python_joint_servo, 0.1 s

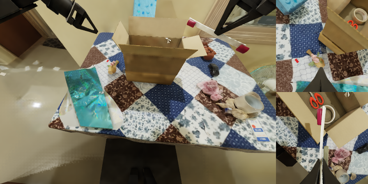R joints -116 54 95 -123 -107 -22 84, 468 -187 321, 20 14 -97, 72 -69 5, 4. L joints 86 -51 -82 81 100 -27 -63, 630 208 240, 20 -58 -79, -84 -52 17, 0. Torso joints 140. Base. Camera 218 25 435, 50 0 -87, 0 -100 1
right.servo_j([-2.030, 0.944, 1.656, -2.140, -1.860, -0.384, 1.458])
right.gripper.move(0.004)
left.servo_j([1.503, -0.893, -1.436, 1.414, 1.753, -0.475, -1.104])
left.gripper.move(0.000)
torso.move(0.140)
base.move(0.000, 0.000, 0.000)

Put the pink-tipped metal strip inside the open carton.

right.servo_j([-2.033, 0.897, 1.709, -2.096, -1.862, -0.336, 1.410])
right.gripper.move(0.000)
base.move(0.000, 0.000, 0.001)
